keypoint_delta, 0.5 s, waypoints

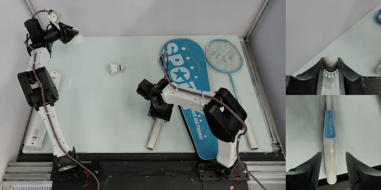R 58 898 408, 13 97 21, 94 -6 -32, 45. L -353 747 817, 70 9 71, 71 5 -71, 23. Camera 947, -2 86 51, 100 2 0

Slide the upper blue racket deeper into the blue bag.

R498492488486499502494505497 L500500500492500508508501492
